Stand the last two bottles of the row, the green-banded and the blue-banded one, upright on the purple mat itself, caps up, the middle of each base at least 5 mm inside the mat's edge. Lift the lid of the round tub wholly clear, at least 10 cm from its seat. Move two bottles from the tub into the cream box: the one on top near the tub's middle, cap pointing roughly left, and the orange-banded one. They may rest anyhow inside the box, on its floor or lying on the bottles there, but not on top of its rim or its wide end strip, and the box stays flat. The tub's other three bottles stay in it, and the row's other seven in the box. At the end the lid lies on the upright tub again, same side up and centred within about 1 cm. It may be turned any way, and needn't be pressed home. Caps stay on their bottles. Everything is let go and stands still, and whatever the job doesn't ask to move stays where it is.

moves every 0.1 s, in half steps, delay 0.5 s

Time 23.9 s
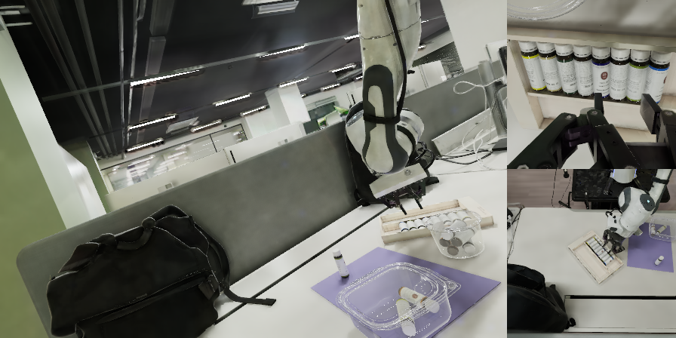C503 R600587457528594522410517541038e595449358

hold
hold
hold
R502498497
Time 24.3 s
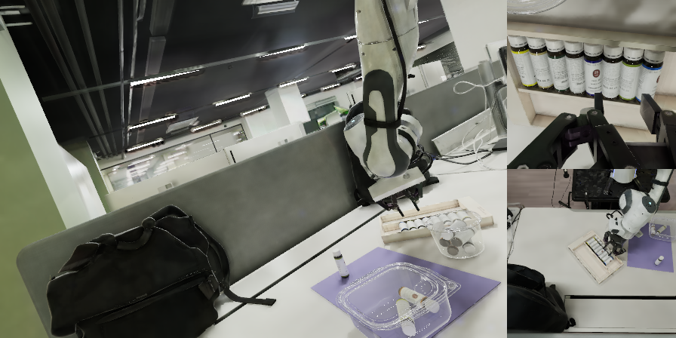C503 R598589459529593524410518539038e594450359

R501498496
R500498497
R500496497
R500496497
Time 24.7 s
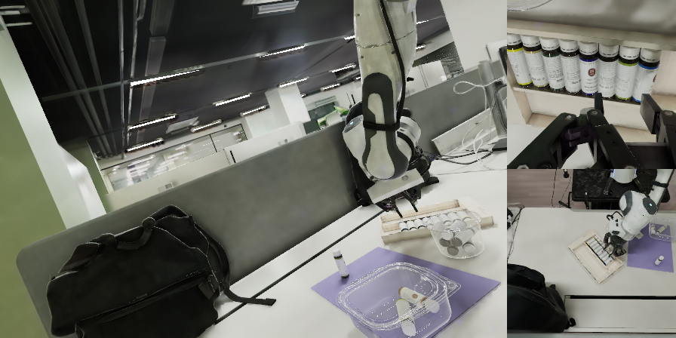C503 R598589459529593525409518539038e594451359

R500496497
R500496497
R502514494500502500500
R507534491500506500500
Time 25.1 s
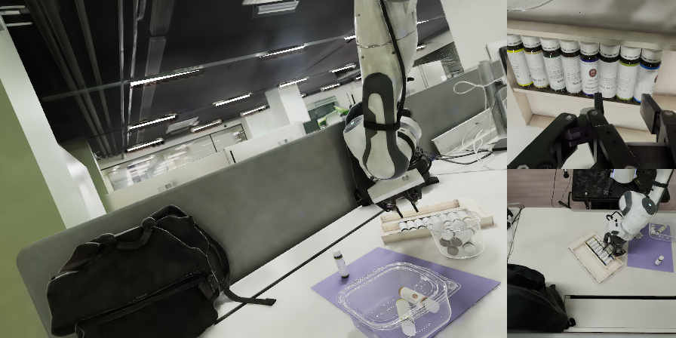C503 R598589459528593525410518539038e594452360

R509540492
R509544495
R507544498
R504540501
R502538504
R501536506
R499530507
R501524508
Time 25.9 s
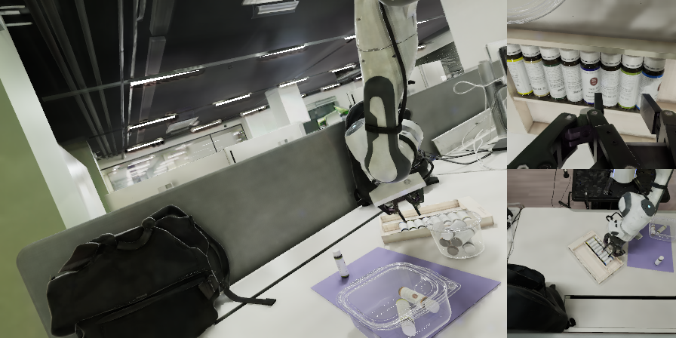C503 R598593458529593523410518540038e594453361

R488518516
R475516521
R463516527
R459518526
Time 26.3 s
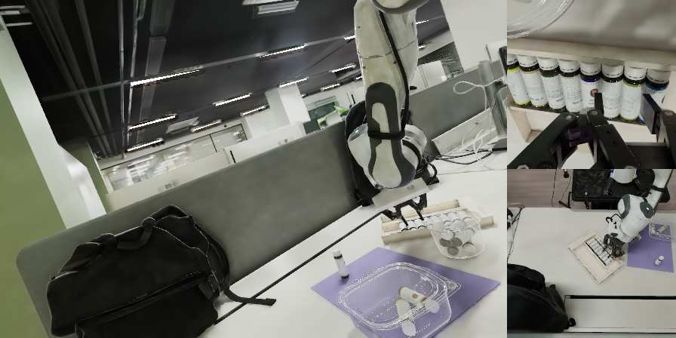C503 R599596457529593523410518540038e593455362

R465496521
R473472517
R478470511501504506500
R482474503505504517500
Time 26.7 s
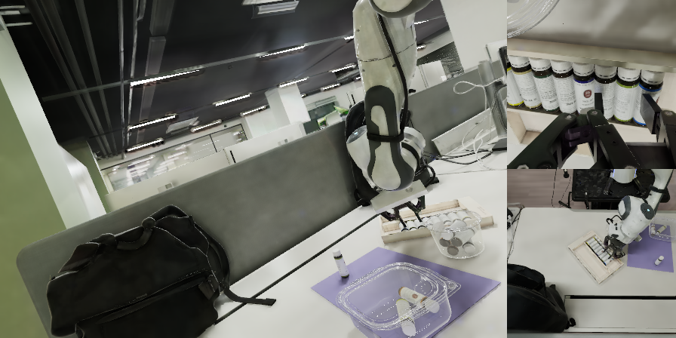C503 R596597459528593524410517540038e592456362

R484482495507504523500
R485488490510504529500
R494494485505502522500
R501498483502500514500
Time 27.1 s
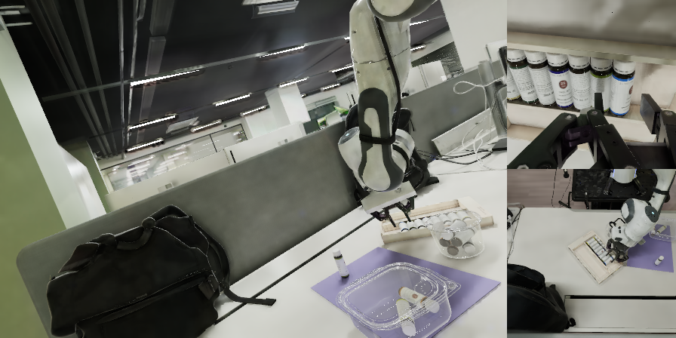C503 R591595463527593526409515539038e592457363

R501498483498500506500
R501500483
R500502484
R502504484
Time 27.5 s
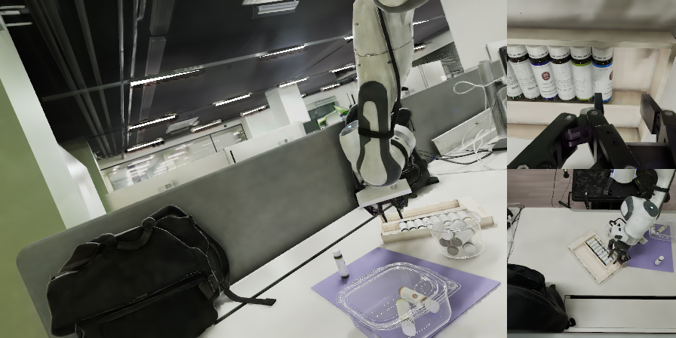C503 R587592465518593531409504542038e594455363

R503502487
R502500491
R501498496
hold
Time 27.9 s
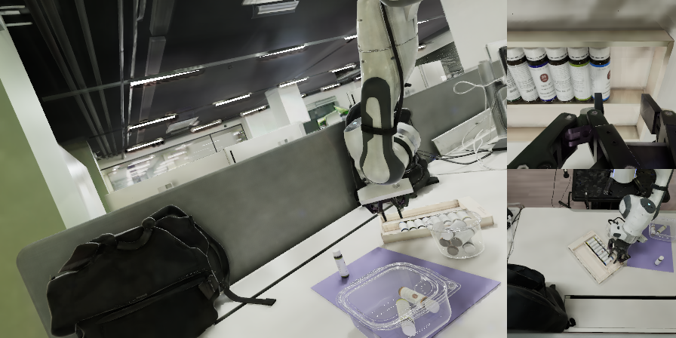C503 R587591465515594532409500543038e596453363

hold
R505498504
R505500504
hold
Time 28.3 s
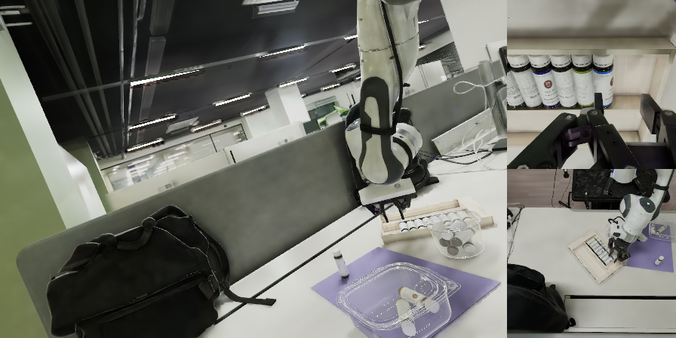C503 R587591463514594530409500542038e596453363

hold
hold
hold
R521508493497496490500
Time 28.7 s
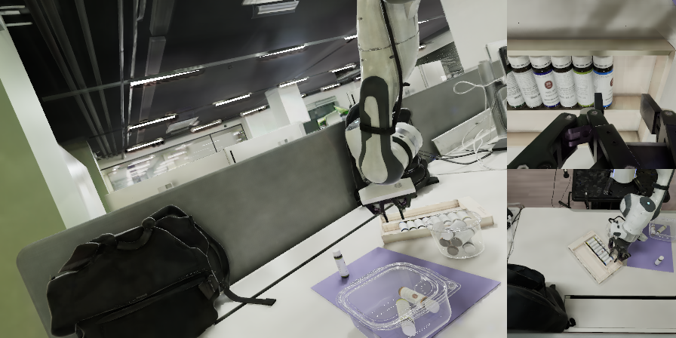C503 R587591463514594530409500542038e596452362

R544514487494492482500
R563520482490490474500
R573524479487488469500
R554526487488490473500
R532528495492494481500
R516530500494496488500
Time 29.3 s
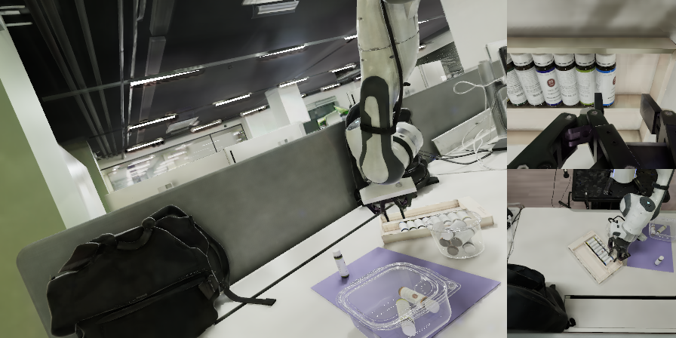C503 R589591462515594530409502541038e595452362

R509530502496498492500
R508530506498498493500
R504530511498498493500
R500524513
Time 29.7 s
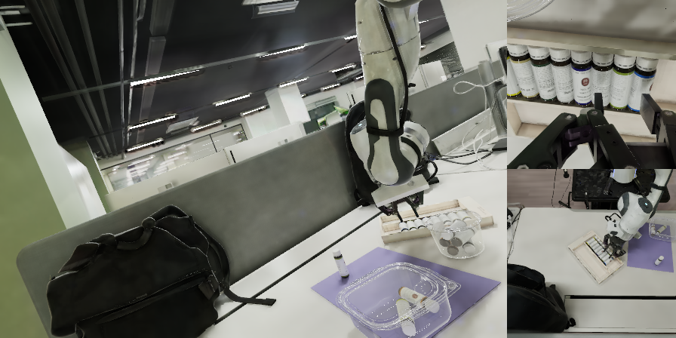C503 R597593459524593527408513537038e594453361

R498518516
R483514522
R470514525
R459514529
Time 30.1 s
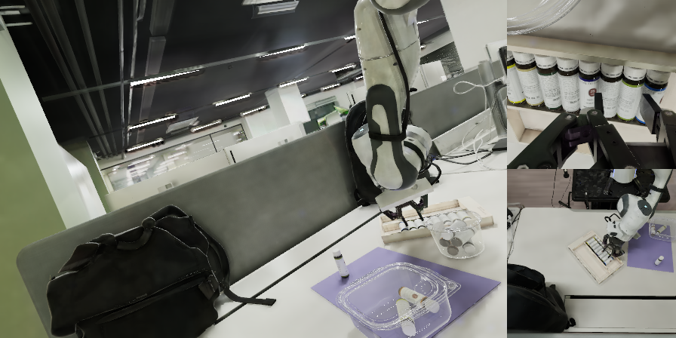C503 R599597458526593526408516536038e592455362

R452516528
R457496525
R467474522
R473470517502506507500
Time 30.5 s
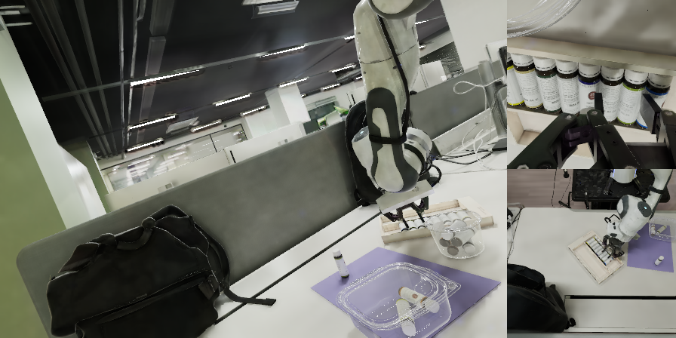C503 R598598458526593526408516536038e591456362

R479472514505506517500
R481478508507508523500
R480484502509506530500
R487490497504504524500
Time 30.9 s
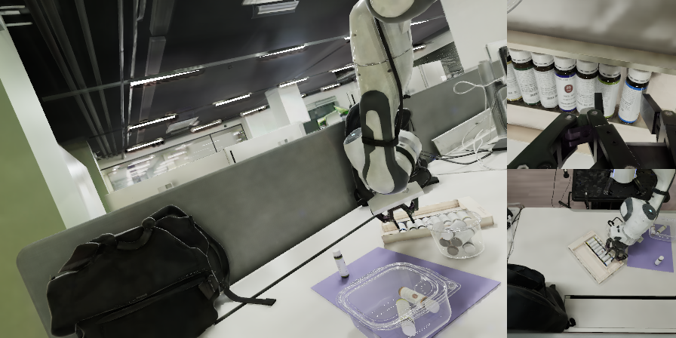C503 R592597461526593527407516533038e590457362

R493494492502502514500
R495494493498500509500
R492496494
R491498495
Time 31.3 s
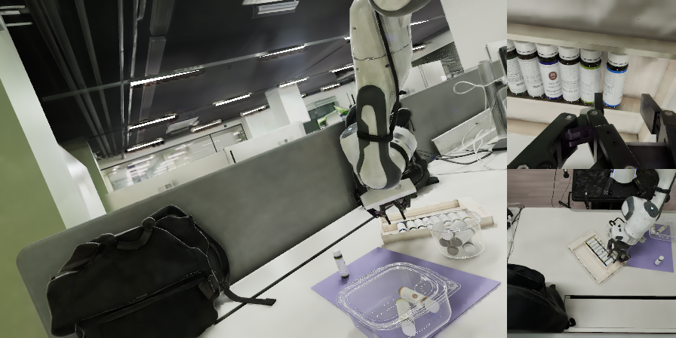C503 R588593464520593530407509535038e592455362

R493500497
hold
hold
hold
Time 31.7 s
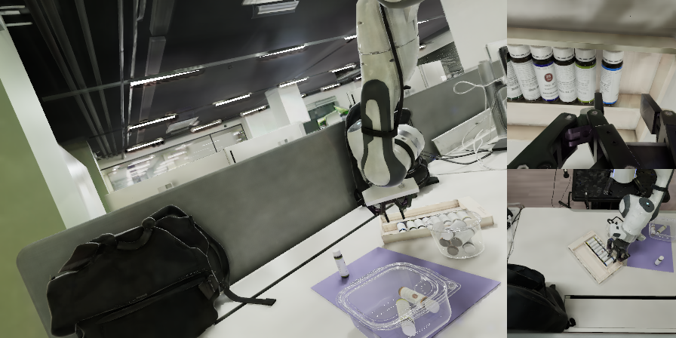C503 R588592464514594532407502536038e595454363

hold
hold
hold
hold
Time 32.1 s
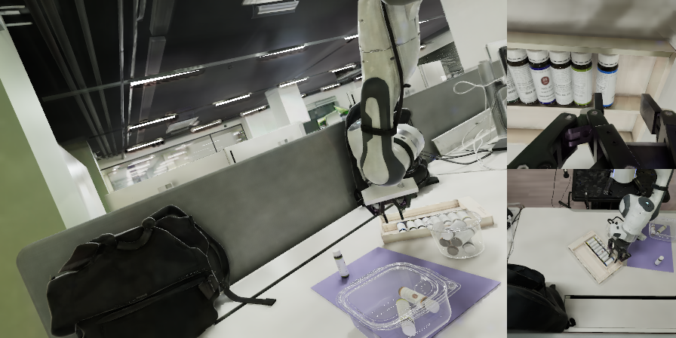C503 R587592463512594531407500536038e596453363

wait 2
R507518498501502498493
R514534496501502498493
R512532497503502500495
R507534503
R504534508
R503534510
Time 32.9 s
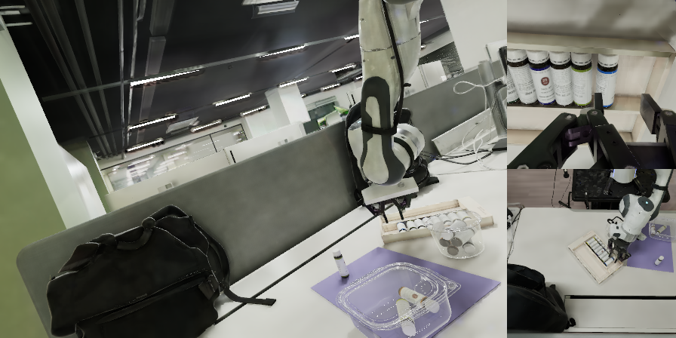C503 R587592463512594531407500536037e597453363

R500534510
R498536512
R497536513
R498530516
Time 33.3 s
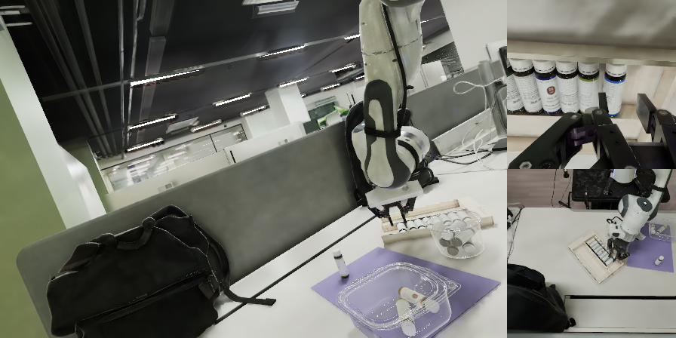C503 R588595461512594531407500536030e597454364

R496522517
R495524519
R491528521
R488532521
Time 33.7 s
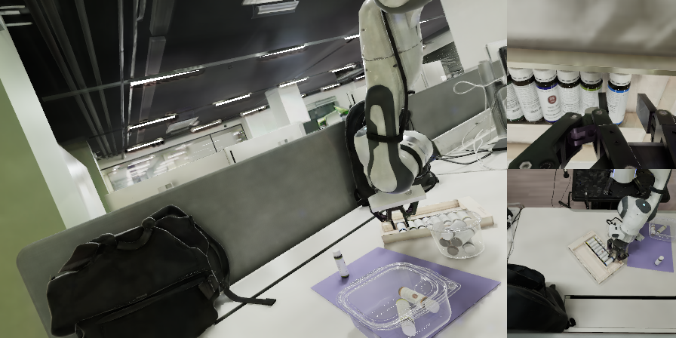C503 R589598461512594531407500536030e596455365

R487534523
R487534523
R490530522
R494526521
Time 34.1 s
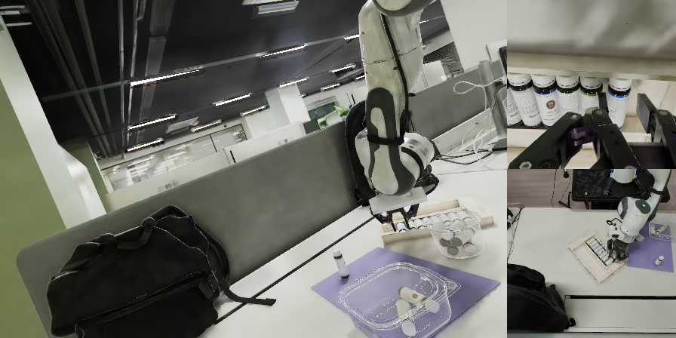C503 R589599460512594531407500536030e595456365

R495522519501504498469
R496520517501504498469
R496518517501504498473
R496518515500504500477
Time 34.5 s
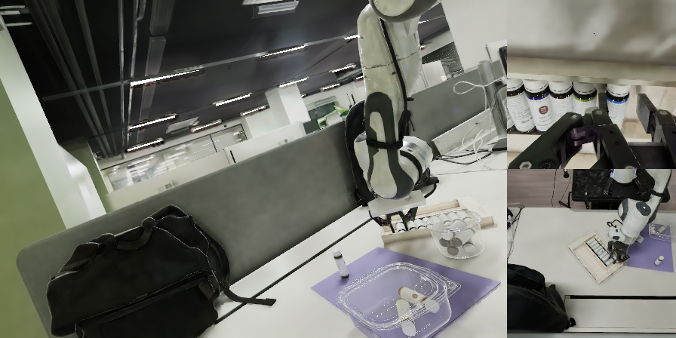C503 R587601461512594531407500535030e594458366

R498518512500504500477
R499518507498502499477
R501518506
R501518506
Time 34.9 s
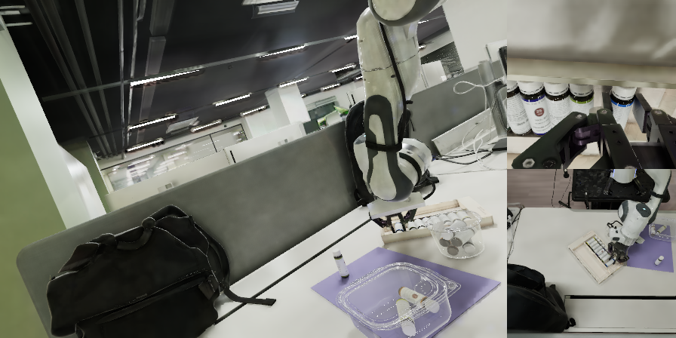C503 R587602462512594532407500536023e594459366

R501516506
R501516506
R501516506
R501516506
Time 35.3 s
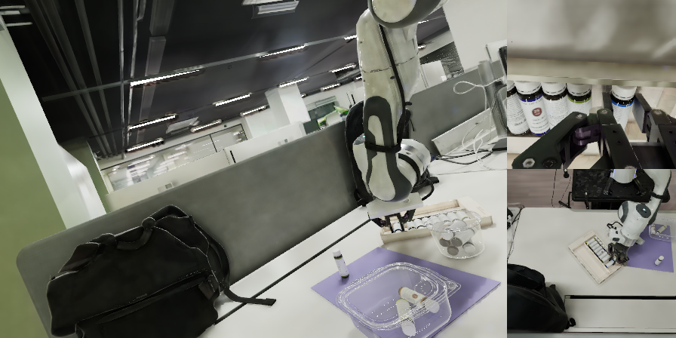C503 R586602463512594532407499536023e594459367

R501516506
R501516506
R501516506
R501516506
R501516506
R501516506
R501516506
R501516506
R501516506
R501516506
R501516506
R501472506
R501426506
R493394499493504505490
R487364490487506510490
R477386474477510520490
R470420461468512528490
R468454454461512533490
R468476457461512533490
R466486463461512533490
R462488464463512534490
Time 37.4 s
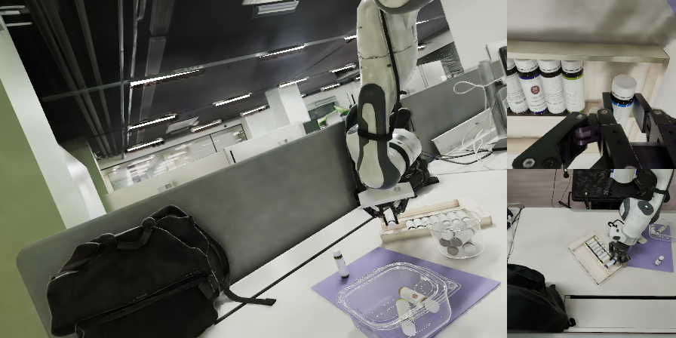C503 R584592465510595530408497540023e597455365

R456486465463512534490
R457488468463512534490
R457492471463512534490
R457496471463512534490
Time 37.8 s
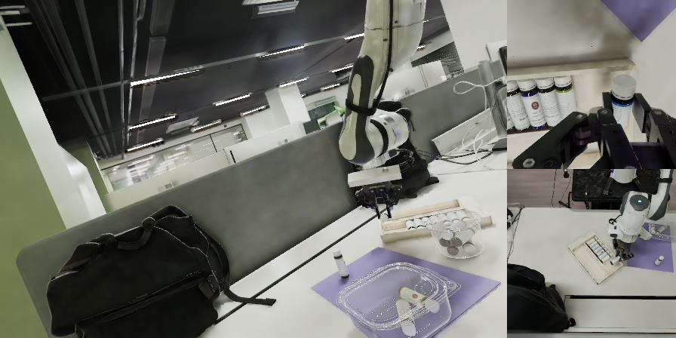C503 R579586460496599512414490549023e607448366

R458498472463512534490
R457498473463512534490
R457498473464514535490
R456496475464514535490
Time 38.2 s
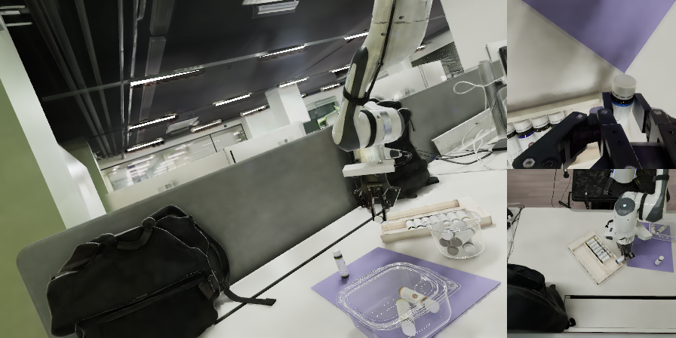C503 R573585455478597495421486560023e614449369

R457496473464514535490
R457494473464514535490
R457494473464514535490
R458494472464514535490
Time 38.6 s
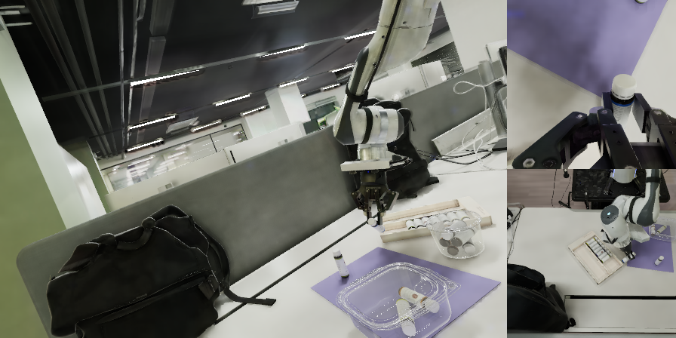C503 R567585451460590480429484569023e619453374

R458496472463512537490
R458496472463514537490
R460496473461514536490
R460496473463514534490
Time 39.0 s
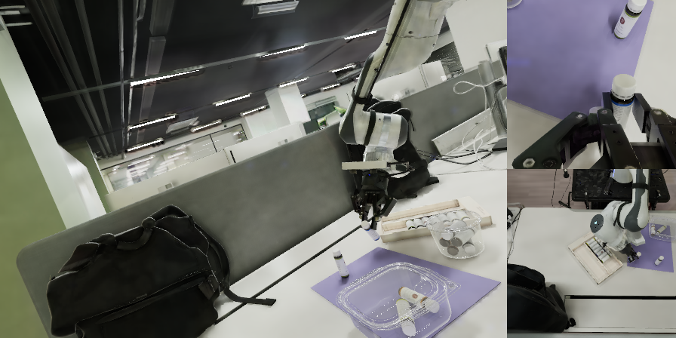C503 R560585448443576469439486578023e623458379

R466510475466512529490
R471520479472510526490
R477526481477506520490
R486526486484502513490
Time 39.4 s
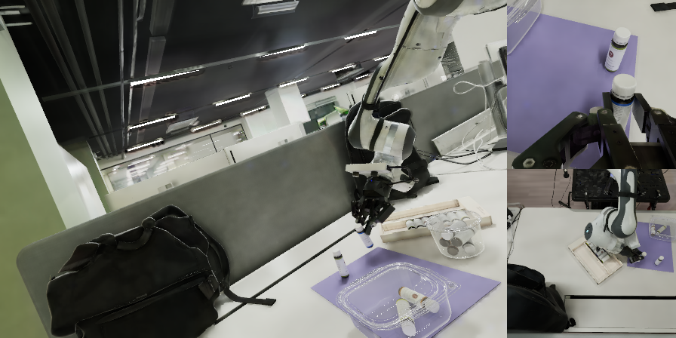C503 R553584444427558463449491586023e628465383

R492524491489500507490
R495518493495498503490
R496512492
R497510490
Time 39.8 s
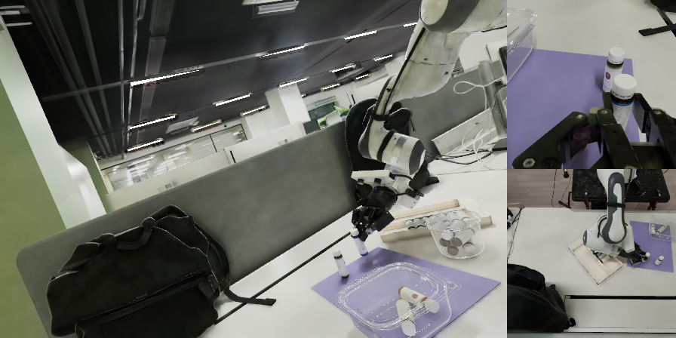C503 R549586441417540462457497590023e632473387

R499512489
R502516488
R502516488
R503516487
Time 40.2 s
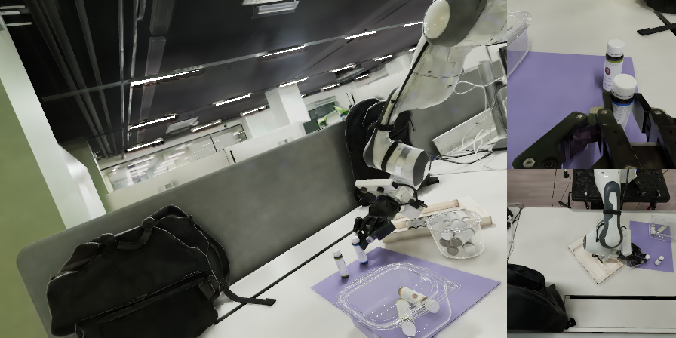C503 R547591441414535462459499591023e632479389

R503516487498496499523
R503516487498496499523
R503516487498496499523
R503514487498496499516
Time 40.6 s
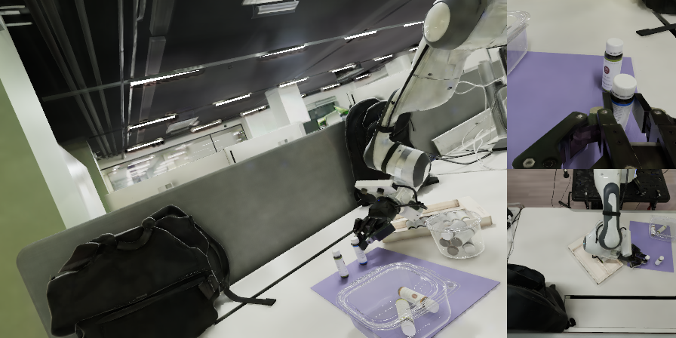C503 R547591441414534462459499591023e632481390

R502508488500496497507
R502504491
R502500494
R504498495
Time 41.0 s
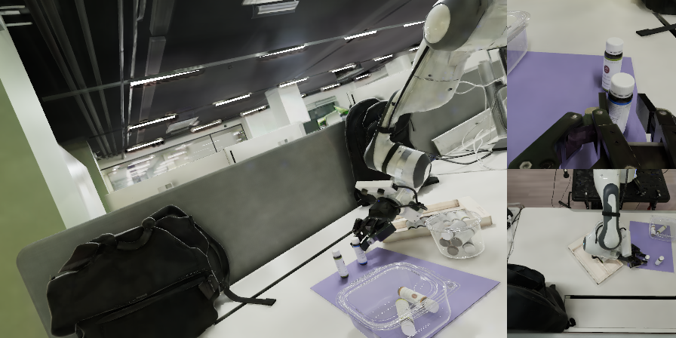C503 R547592441414533461459499591034e632482390

R504496495
R504496495
R505496497
R505496497
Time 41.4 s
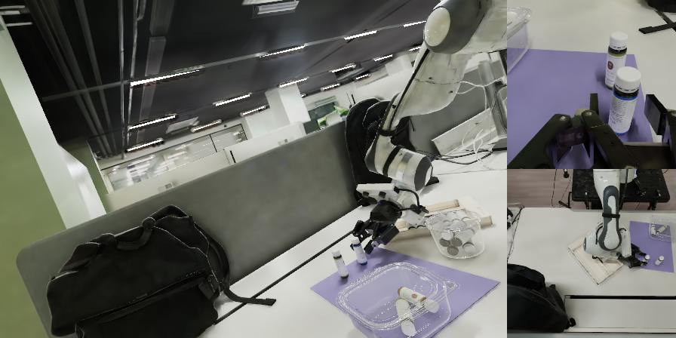C503 R547594440414533461458499591046e632483390

R504496495
R502496497
R501498496
R502500494
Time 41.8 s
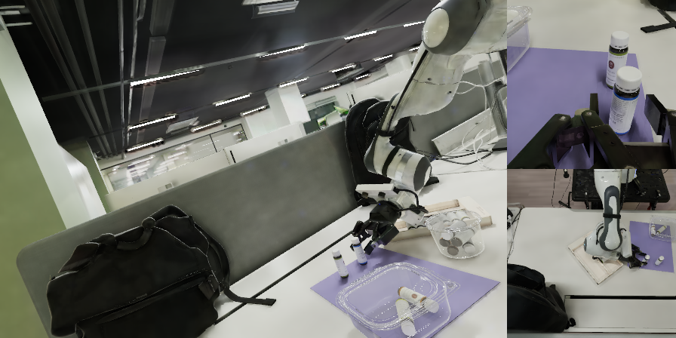C503 R546594440415534460458499591046e631483390

R502500494
R502500494
R501500496
hold
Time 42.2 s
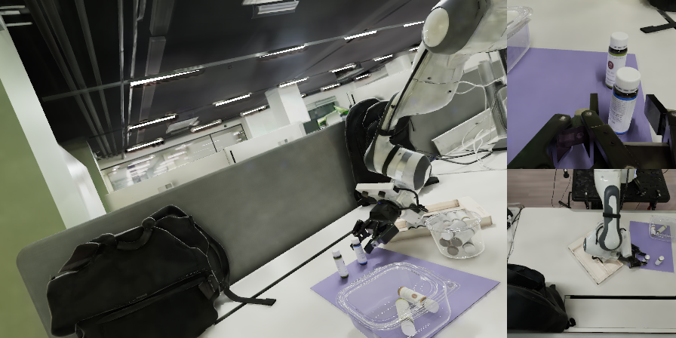C503 R547594440415534460457499590046e631482390

hold
hold
hold
hold
hold
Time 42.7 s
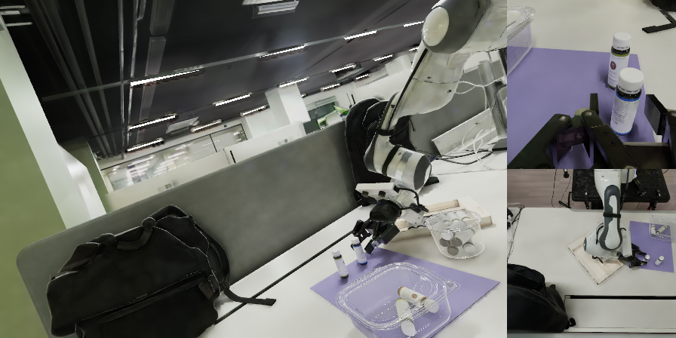C503 R547594440415534460457499590046e631482390

R526490513
R552480524
R573468533501500498500
R562468529
R547468512509490495476
R529472492520480488476
R517474475528470481479
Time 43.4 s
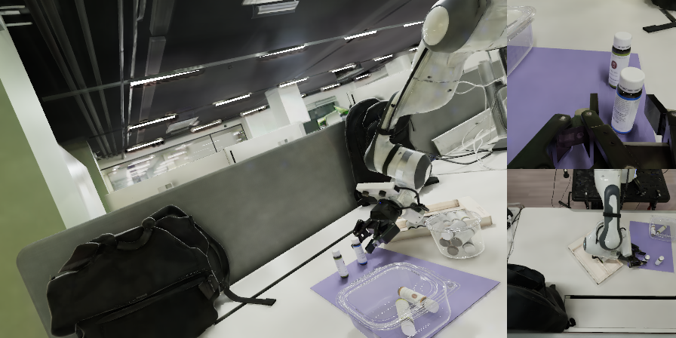C503 R548593440415535460457499590046e632481390

R512472466536466477489
R512476463540466476500
R513478464543466475500
R519480464543466475500
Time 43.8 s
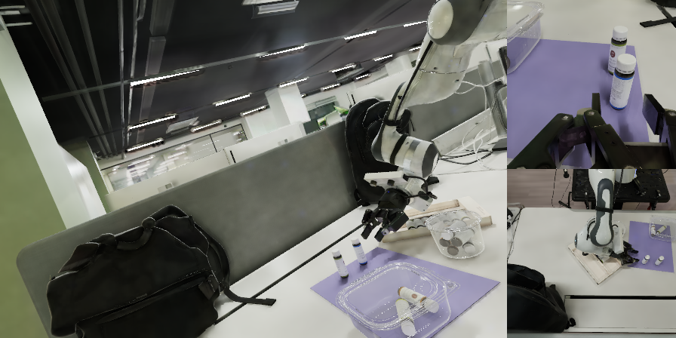C503 R559590444417538460455498589038e635478389

R522482463543466475500
R523482465543466478500
R523482465543466478500
R523482465543464478500
